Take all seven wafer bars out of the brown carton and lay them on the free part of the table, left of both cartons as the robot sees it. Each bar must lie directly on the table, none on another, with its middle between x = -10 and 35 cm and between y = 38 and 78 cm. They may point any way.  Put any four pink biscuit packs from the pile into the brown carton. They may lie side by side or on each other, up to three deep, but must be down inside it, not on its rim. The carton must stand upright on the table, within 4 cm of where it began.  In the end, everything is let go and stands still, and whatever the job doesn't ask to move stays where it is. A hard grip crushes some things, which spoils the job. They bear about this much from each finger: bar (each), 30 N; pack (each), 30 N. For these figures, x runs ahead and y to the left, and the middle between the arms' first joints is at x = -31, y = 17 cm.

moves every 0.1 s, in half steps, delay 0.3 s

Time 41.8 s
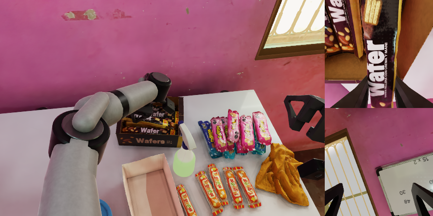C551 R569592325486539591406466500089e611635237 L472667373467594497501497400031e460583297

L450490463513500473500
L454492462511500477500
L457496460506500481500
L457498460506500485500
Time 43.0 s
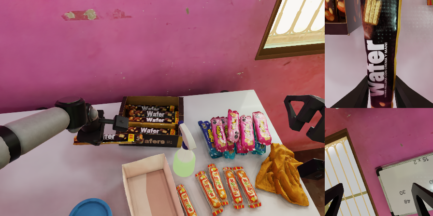C551 R569592325486539591406466500089e611635237 L444667349499600508503508400031e426573268

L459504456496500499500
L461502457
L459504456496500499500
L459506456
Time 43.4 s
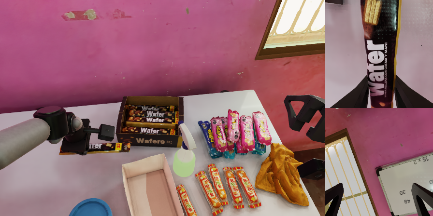C551 R569592325486539591406466500089e611635237 L435668341499600505504505400031e423572261

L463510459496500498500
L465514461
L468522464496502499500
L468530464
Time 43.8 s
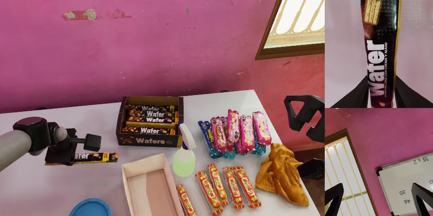C551 R569592325486539591406466500089e611635237 L426669332499600503505503400031e421571255

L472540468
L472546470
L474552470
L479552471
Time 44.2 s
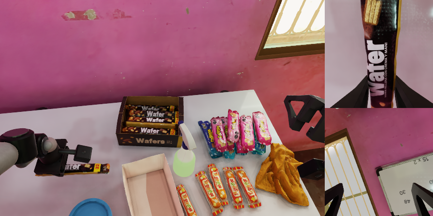C551 R569592325486539591406466500089e611635237 L420673325499600500504500400031e419572251

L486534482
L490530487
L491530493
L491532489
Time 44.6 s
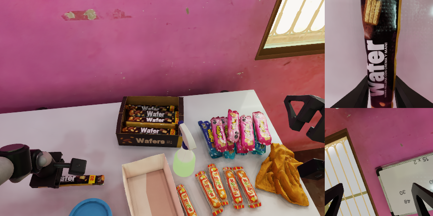C551 R569592325486539591406466500089e611635237 L415682320499600500504500400031e418575251

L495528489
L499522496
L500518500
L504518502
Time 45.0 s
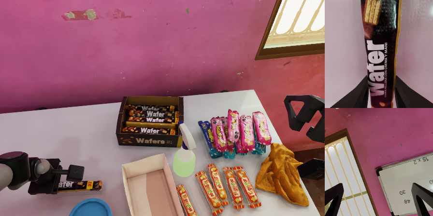C551 R569592325486539591406466500089e611635237 L413687318499600500505500400031e417577252

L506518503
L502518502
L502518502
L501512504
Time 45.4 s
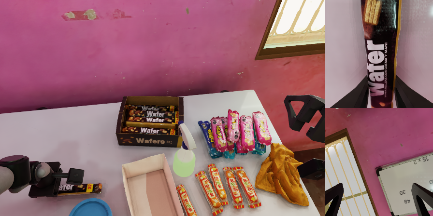C551 R569592325486539591406466500089e611635237 L412691317499600500505500400031e417578253

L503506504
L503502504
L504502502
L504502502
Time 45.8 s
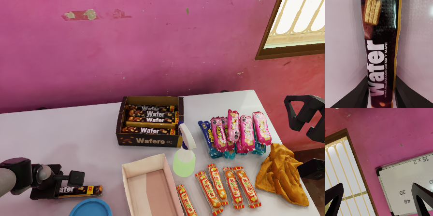C551 R569592325486539591406466500089e611635237 L412693317499600500505500400031e416579254

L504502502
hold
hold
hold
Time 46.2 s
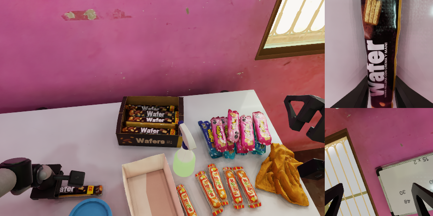C551 R569592325486539591406466500089e611635237 L412694317499600500505500400031e416580254

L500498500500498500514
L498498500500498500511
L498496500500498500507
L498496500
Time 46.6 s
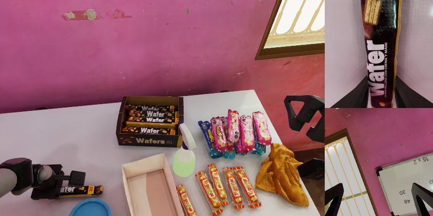C551 R569592325486539591406466500089e611635237 L413694317499600500505500400033e416580254

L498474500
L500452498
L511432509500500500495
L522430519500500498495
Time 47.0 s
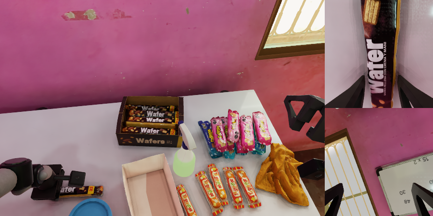C551 R569592325486539591406466500089e611635237 L413693317499600500505500400042e417579254

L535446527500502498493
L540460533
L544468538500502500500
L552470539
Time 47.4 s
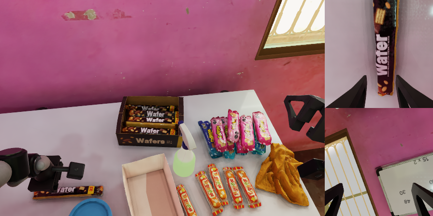C551 R569592325486539591406466500089e611635237 L415683319499600500504500400037e418575251

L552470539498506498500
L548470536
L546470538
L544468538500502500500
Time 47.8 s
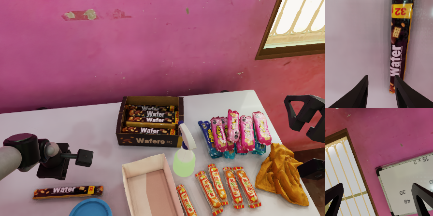C551 R569592325486539591406466500089e611635237 L422676327499600501503501400034e419573253

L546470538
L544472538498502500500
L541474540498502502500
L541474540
